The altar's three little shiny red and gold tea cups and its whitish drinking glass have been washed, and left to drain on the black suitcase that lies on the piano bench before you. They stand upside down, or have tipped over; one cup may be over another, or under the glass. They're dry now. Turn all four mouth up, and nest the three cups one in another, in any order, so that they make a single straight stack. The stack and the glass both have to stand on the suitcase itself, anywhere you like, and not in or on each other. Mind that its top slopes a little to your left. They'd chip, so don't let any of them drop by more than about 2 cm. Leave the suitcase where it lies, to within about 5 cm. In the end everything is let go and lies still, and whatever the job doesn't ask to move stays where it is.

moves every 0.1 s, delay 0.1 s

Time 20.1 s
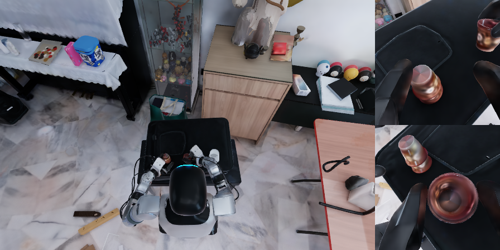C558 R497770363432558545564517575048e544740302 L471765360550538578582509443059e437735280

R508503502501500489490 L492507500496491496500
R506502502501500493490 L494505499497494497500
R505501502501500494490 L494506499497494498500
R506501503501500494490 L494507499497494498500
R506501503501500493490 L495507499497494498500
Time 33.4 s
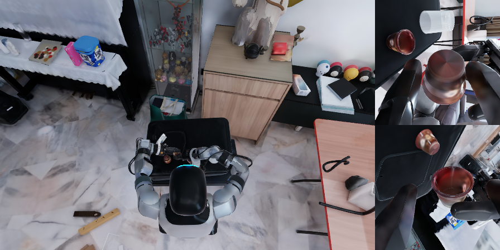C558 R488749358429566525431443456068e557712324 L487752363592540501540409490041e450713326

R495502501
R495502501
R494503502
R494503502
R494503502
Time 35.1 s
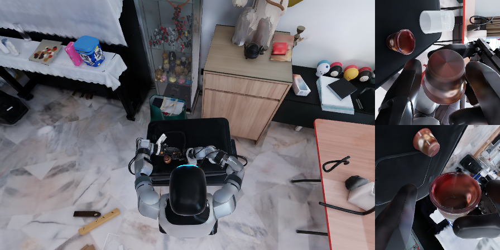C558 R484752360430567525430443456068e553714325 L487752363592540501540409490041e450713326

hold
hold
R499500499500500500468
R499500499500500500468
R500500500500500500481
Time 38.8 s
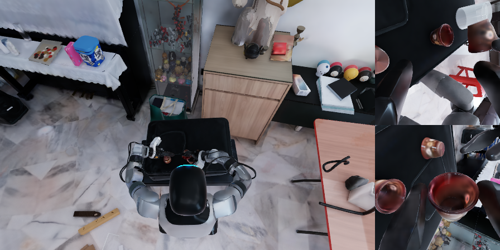C558 R497758360419552528452415520048e561721315 L475761362577563512563428471060e438718316

R510502503484515513490 L495506503509499508500
R510502503484514513490 L495506503509500508500e493503491
R509503503483514513490 L496505504509500508500
R508503503483515514490 L496507503509500508500
R506502502483515514490 L497508501508500508500
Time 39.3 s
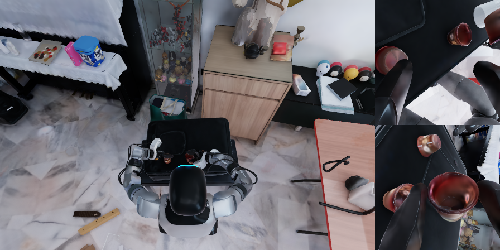C558 R501759361418545534474417549048e562724311 L472765362568571519572441464060e436721312

R506502502483515513490 L496506503509500507500
R505502502484514513490 L495504504509500507500
R504502502484514514490 L494505504509500508500
R503502502484514514490 L493505504510499509500
R503503502483514513490 L492506505510499510500
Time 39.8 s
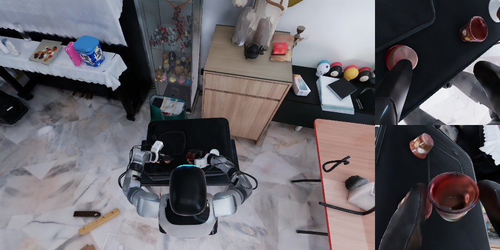C558 R503761362418540542502429571048e562727307 L471769362560576526578453458060e435724308

R502503501483514513490 L493505505510499509500
R501503500483514514490 L493505505509499509500
R501501500489509509490 L495503504507500506500
R500501500490508509490 L496502504507500506500
R500502499489509509490 L495503503507500507500
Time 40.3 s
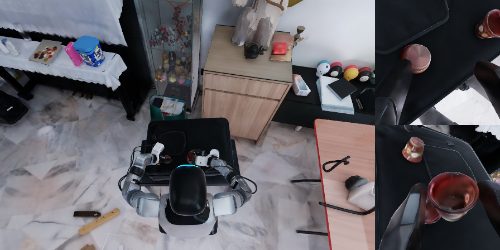C558 R503762363420537548524447581048e562730304 L469771363551579534582466454060e435726305

R500503499489508509490 L495504502506499506500
R499502499490508508490 L496503503506500505500
R499502499489508509490 L496504503506500506500
R499503498488509509490 L496504503506500506500
R499503499489509509490 L495504502506500507500
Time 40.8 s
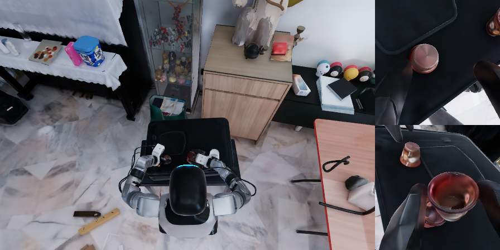C558 R504764363423536553541464584048e561732302 L468773363544581539585476452060e435727303

R498503499489509509490 L496504502506500507500
R498503499489509509490 L496504502506500506500
R498503499488509509490 L496504502507500506500
R498503498488509509490 L495504502507500507500
R498503498489509509490 L496503502507500507500
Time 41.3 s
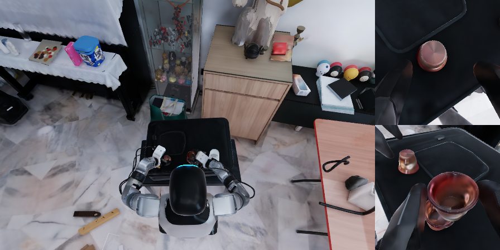C558 R503765364427536558556483581048e559734300 L466775363538581545586487451060e435728301

R496503498490508508490 L497502502506500506500
R495503498491507508490 L497502502505500505500
R496502497494504505490 L497501502504500503500
R497502496496501503490 L498501501502500502500
R498501496
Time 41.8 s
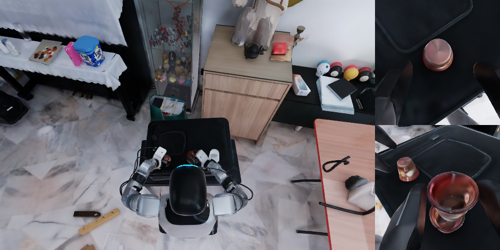C558 R502765364429536561564496577048e558735299 L465776363533581549587494450060e435729299

R498501496
R498501497 L499500501
R498501497 L498499501
R498501497 L499499501
R499501497
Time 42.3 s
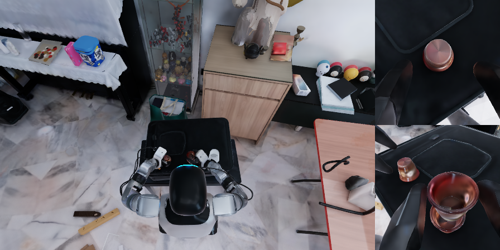C558 R502765364429537561564497577048e558735299 L465776363533581549586495450060e435729299

R499501498
hold
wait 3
R500502500 L500504501501499499500
R499504501 L500507503
R500507501501501499490 L500509506
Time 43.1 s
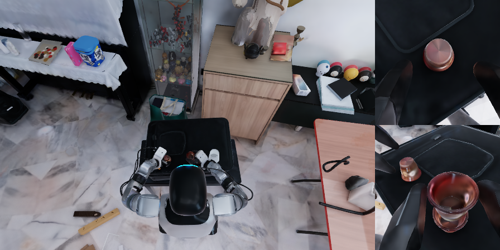C558 R502766364429536560564498577048e558735299 L465776363532580550587495451060e435730299

R499507501 L501509506
R499506501 L503508505501501499500
R500507500 L502507505
R500506500 L502506505
R499505500 L503506505
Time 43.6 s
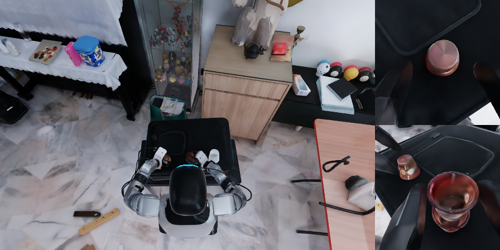C558 R502768364429536561565498576048e557736299 L465780365533580551587495452060e437731300

R499505500 L503505504
R499504500 L502504503
R499505500 L502503503
R499505500 L502503504
R499505500 L503503505
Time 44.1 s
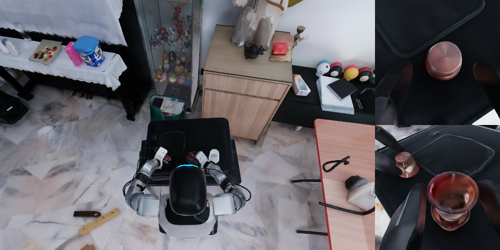C558 R502770364430536561565498576048e556737299 L466782366533580551587495452060e438731301

R499505500 L503504504
R499505500 L503504504
R499505500 L503504504
R499505500 L503503504
R499505500 L503504504
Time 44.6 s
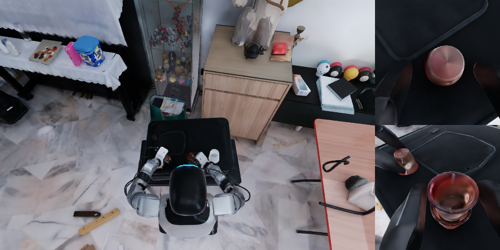C558 R502772364430536561565498576048e555737299 L467784368533580551587495452060e439731302

R499505501 L503504504
R499504501 L502502503
R498502501 L502500502
R498501500 L502499502
R498501500 L502499502
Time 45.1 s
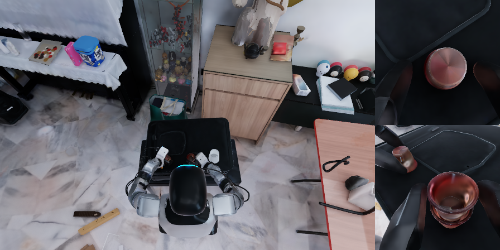C558 R502773364430536561565498576048e554737299 L467785368533580551587495452060e441732303

R498501500 L502499501
L502499501
L502499501
hold
hold
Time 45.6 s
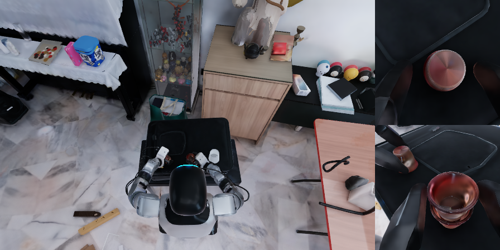C558 R502773364429536561564497576048e554737299 L467785369533580551587495451060e441732303

hold
hold
R500501500500499500522 L500500500500500499468
R500501500500499500522 L500500500500500499468
R500500500500500500515 L500500500500500500481
L499500500500500500487
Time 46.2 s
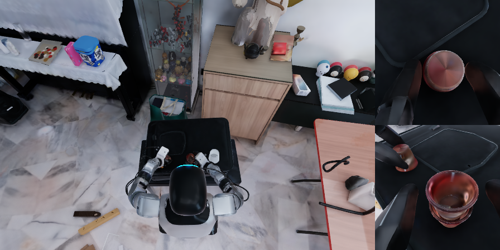C558 R502774364429536561564497577068e554737299 L468785369533579551587495451042e441732303

L499500500500500500487
L500500500500500500487
hold
R505493495 L499492500
R509487491 L498484500
R511479490500500502500 L502476499501500495490
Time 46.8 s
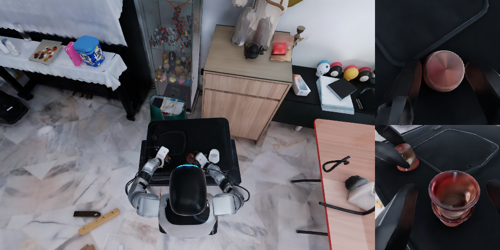C558 R502773362429537560563496577068e555737298 L467784369533580551587496450042e440731303

R511474491499501504500 L506474498501500490490
R506477494496504509500 L510475496503500483490
R501480496493506514500 L512477496504500479490
R498483498490507517500 L514477497505500477490
R499483498489508518500 L514475499506501477490
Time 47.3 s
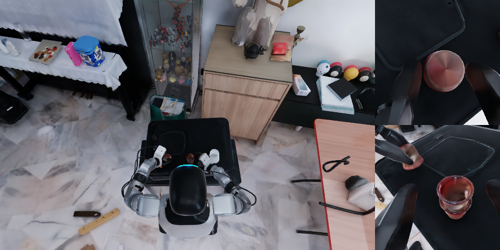C558 R505765358428534560566507575068e561735293 L470775367547571553585482450042e437731299

R498483498488508519500 L513476498506501477490
R498483497488508519500 L513476497506500477490
R499483498489508519500 L512476498506500477490
R499484497489508519500 L513476497506500477490
R498484497489508519500 L512476497506500477490
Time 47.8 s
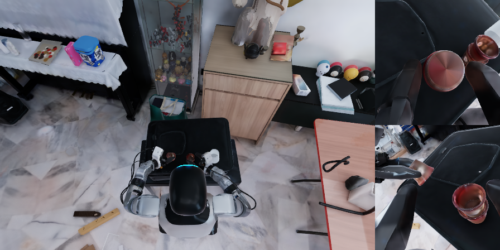C558 R504758357427526563568537563068e560736289 L476766366567547557574460446042e437733294

R498484497489507519500 L511478496505500476490
R498483497489507519500 L511478497505500476490
R499484496488507519500 L510478496505500477490
R498484496488507519500 L510478495505500477490
R498484496488507519500 L510479495505500477490
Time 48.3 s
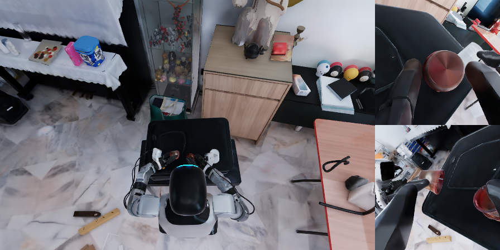C558 R503752355429518568560565547068e558738284 L482757364579518559557443441042e440736291

R498484496488507519500 L509479495505500477490
R498485495488507518500 L509480495504500477490
R497485495489507518500 L509480494504500477490
R497485495489507519500 L509480494504500477490
R497485495489507519500 L509480494504500477490
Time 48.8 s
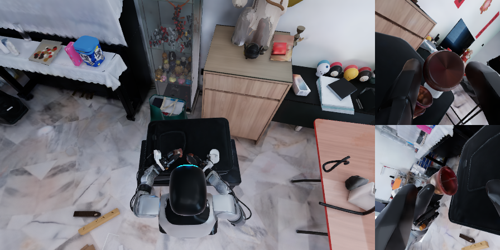C558 R501745353433512573543587525068e554740279 L488747362579483558533432435042e447739290

R498485495488507519500 L509481494504500477490
R498484495488507519500 L509481494504500478490
R497484495489506519500 L509481494505501478490
R497487495491505516500 L508483495504501481490
R497491496492504513500 L506487495503501485490
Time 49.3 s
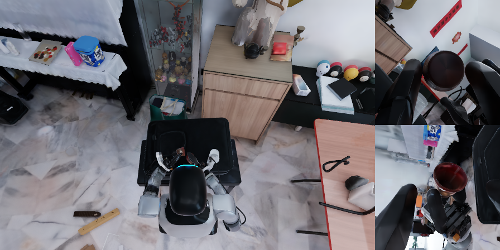C558 R500738352439508579521598506068e549741275 L492738360569454556511430429042e454741290

R498495496495502507500 L503493496502500491490
R497498497497500504500 L503496498501500495490
R497499497 L502498499
R497500497 L502498498
R497500497 L502498498
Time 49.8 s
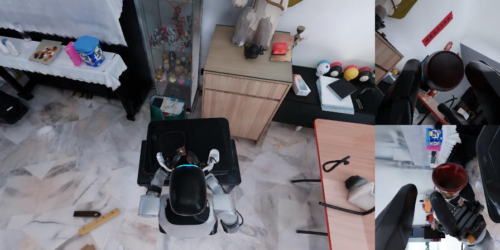C558 R500737352441508580516599502068e547742273 L492737360566449555507431428042e456742291

R497500497 L502498498
R498500498 L502499498
L502499498
L502500498
hold
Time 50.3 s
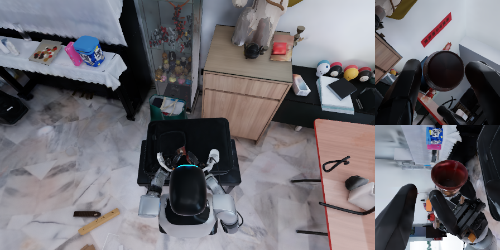C558 R500737351440508580514599501068e546742273 L492737360566448555506431428042e456742291

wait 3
R497501503
R495501506
R494502509
R494503509
R495503508
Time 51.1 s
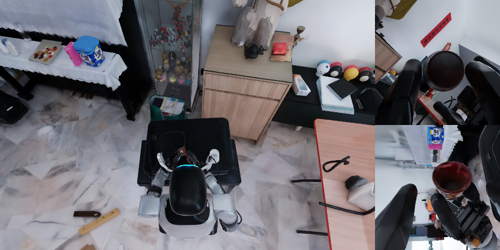C558 R498736353439507579513599501068e545742275 L492737359566448555506431428042e456742290

R496503507
R496503507501501499500
R496503507
R497502505
R498501505
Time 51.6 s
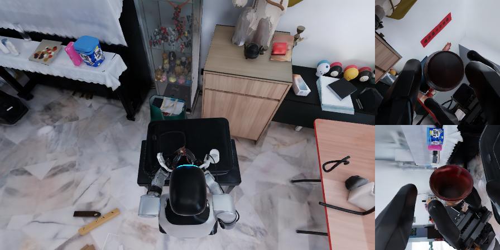C558 R496737355440507580513599501068e543743278 L493737359566448555506431428042e456742290

R497500505
R497500506
R497500505
R497501505e492502504
R496501506e492502504
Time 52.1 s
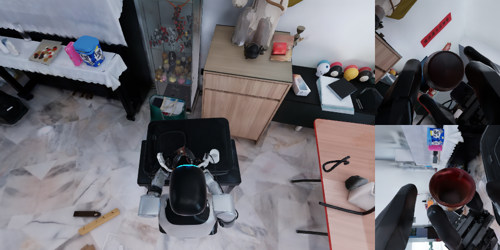C558 R495737357440506580512599501068e542744279 L493737359566448555506431428042e456742290

R497502506
R498502505
R498501505
R497500506
R498501505
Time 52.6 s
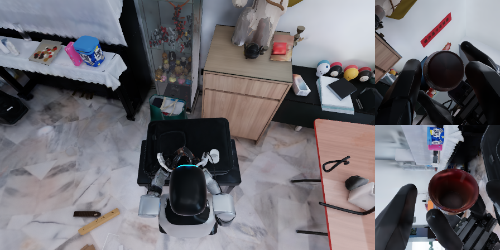C558 R493738359440507579513599501068e540744281 L493737359566448555506431428042e456742290

R499501503
R500501502
R500500502
R499500502
R499500502
hold
